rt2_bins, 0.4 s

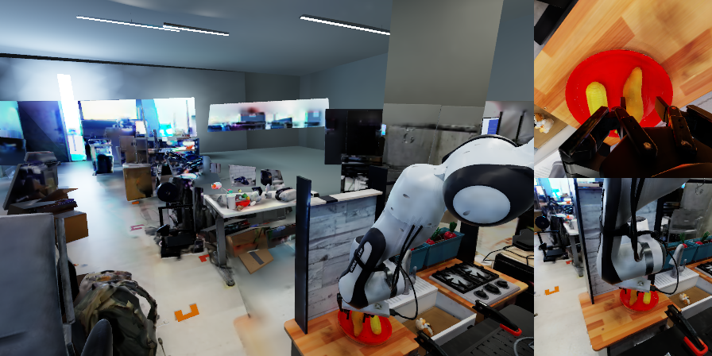R 595 113 152, 18 -12 -98, 62 79 2, 50. Camera 12 705 841, 89 -38 -23, -39 -92 0

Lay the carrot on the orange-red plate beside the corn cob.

0 121 134 183 127 127 129 0
